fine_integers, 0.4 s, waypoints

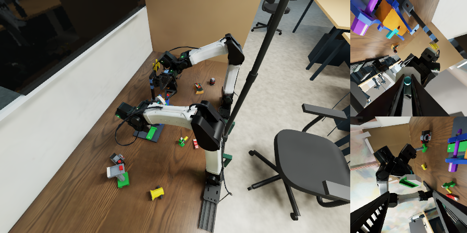R 340 -16 253, 0 97 -22, -16 -22 -96, 84. L 354 49 239, -2 -95 -31, 72 -22 66, 12. Camera 117 508 782, 19 -59 -79, -95 -31 0
33960,-1556,25331,-17933,1451,1147,8385,35378,4921,23896,17731,7447,-5624,1198

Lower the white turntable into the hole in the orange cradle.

34132,76,25027,-17992,1507,1041,8450,35336,4907,23860,17701,7447,-5556,0
